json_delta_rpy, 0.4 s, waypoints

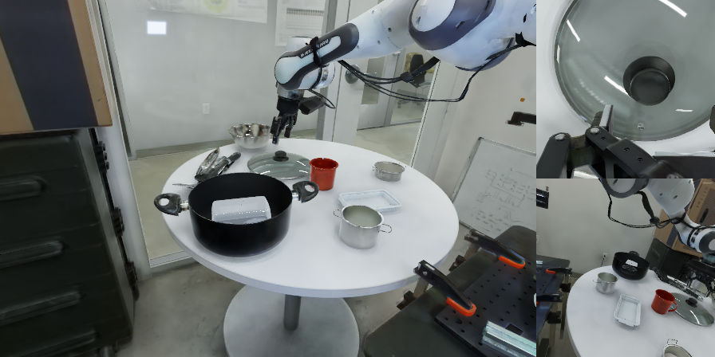R 825 -38 103, 14 6 -99, -42 91 -1, 82. Camera 39 552 446, 74 -50 -45, -56 -83 2

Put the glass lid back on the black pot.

{"arm": {"position": {"x": 2.4, "y": -4.1, "z": -51.7}, "rotation": {"roll": 0.4, "pitch": -0.6, "yaw": 0.1}, "grip": 1.00}}
